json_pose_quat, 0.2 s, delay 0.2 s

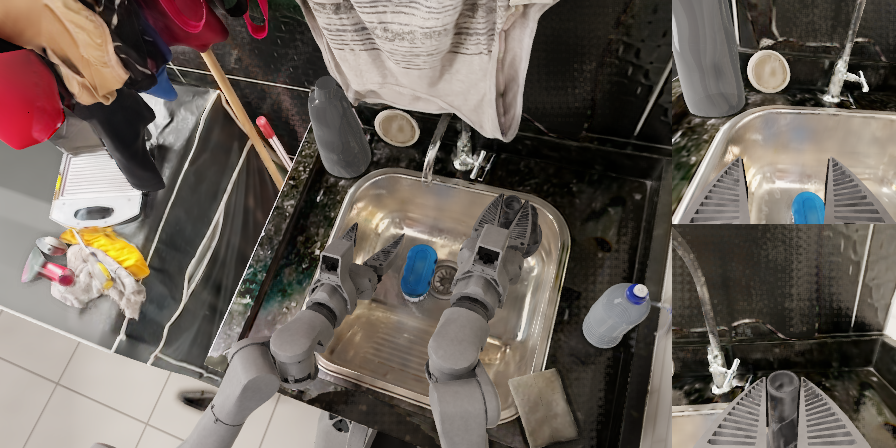R 618 -114 306, 94 -6 -34, -7 -100 -1, 35. L 530 123 226, 87 -5 -50, -1 -100 8, 91. Camera 167 -145 1197, 33 33 -88, 34 -92 -21
{"right": {"position": [0.618, -0.114, 0.306], "rotation": [0.017, 0.817, -0.031, 0.576], "gripper": 0.035}, "left": {"position": [0.530, 0.123, 0.226], "rotation": [0.036, 0.866, 0.015, 0.499], "gripper": 0.091}}

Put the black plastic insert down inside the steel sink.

{"right": {"position": [0.599, -0.096, 0.254], "rotation": [0.009, 0.831, -0.017, 0.557], "gripper": 0.020}, "left": {"rotation": [0.036, 0.866, 0.016, 0.498], "gripper": 0.093}}
